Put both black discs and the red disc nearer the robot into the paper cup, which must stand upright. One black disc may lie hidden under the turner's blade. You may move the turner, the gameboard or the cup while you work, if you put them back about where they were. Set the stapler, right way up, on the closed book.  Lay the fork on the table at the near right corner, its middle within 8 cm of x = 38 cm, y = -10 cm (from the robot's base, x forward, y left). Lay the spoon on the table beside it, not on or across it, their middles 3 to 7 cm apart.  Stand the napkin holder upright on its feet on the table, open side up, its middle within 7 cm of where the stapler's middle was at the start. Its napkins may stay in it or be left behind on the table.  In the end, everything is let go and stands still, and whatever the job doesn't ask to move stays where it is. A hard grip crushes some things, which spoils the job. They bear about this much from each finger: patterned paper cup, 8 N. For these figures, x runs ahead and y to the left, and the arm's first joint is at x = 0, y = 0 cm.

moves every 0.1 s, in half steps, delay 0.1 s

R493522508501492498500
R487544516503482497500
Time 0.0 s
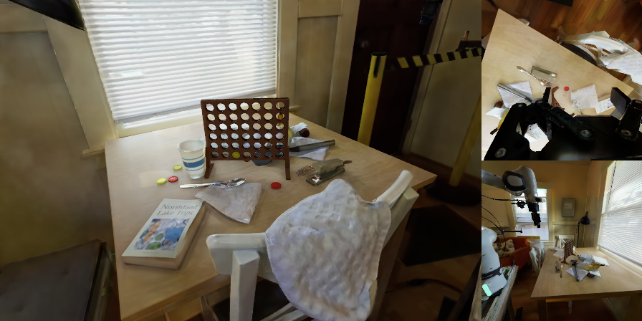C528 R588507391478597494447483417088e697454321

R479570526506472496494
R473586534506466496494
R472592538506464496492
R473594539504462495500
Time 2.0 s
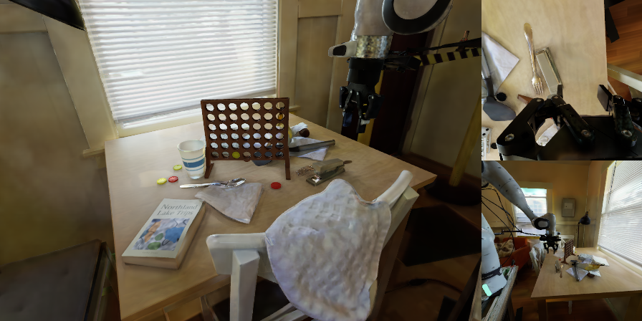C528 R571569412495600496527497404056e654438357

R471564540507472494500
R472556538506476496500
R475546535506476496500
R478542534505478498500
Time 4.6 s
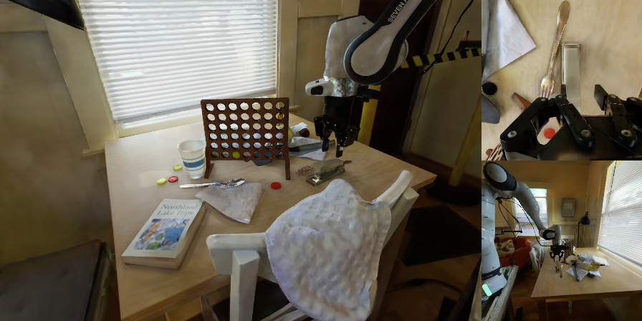C528 R563590422500600500555500416047e629445369

R508556518500498500500
R505568515
R500572506
R494572500
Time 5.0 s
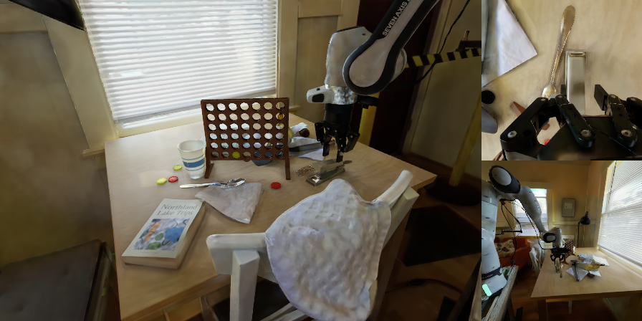C528 R565597425500600501556501417047e625448372

R491568496
R489562495
R489546495
R489532495
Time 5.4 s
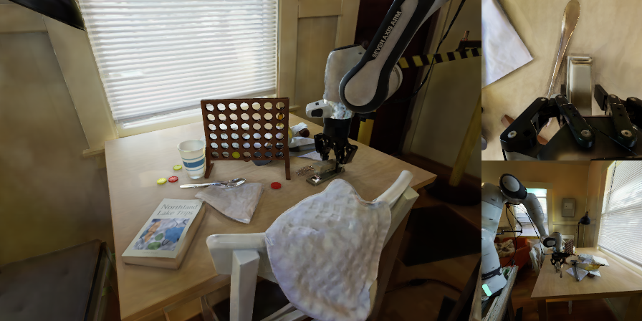C528 R565607425501600501556501417047e619452376

R490518494
R490508492
R490504492
R493502491
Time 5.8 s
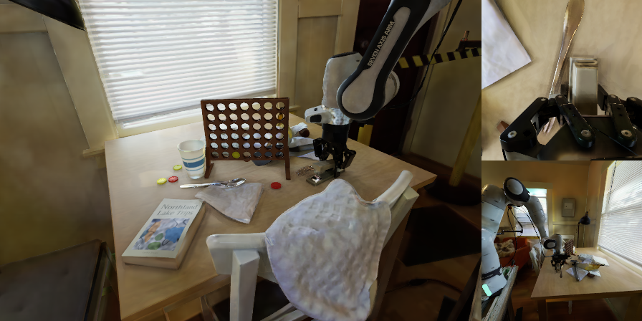C528 R565610426501600501556500417047e616455378

R493502491497502503460
R493502491497502501460
R495502491497502501460
R497504492497502501464
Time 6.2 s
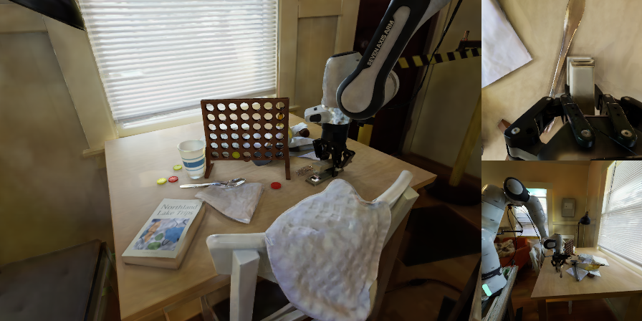C528 R564610426501600501556501417036e616455378

R497504492497502501464
R497504492497502501464
R497504492
R499504493
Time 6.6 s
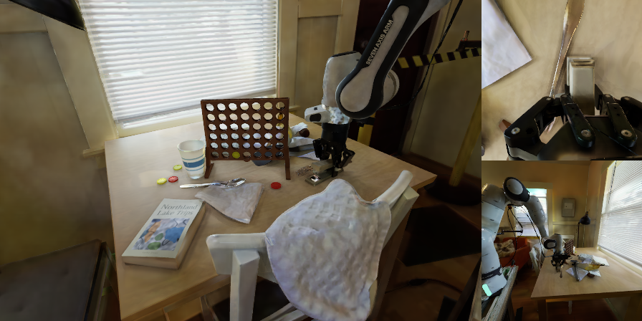C528 R564610426500600500555500417036e617455378

R499504493
R499504493
R499504493
R499504493
R499504493
R499504493
R499484493
R500462494
R502444494
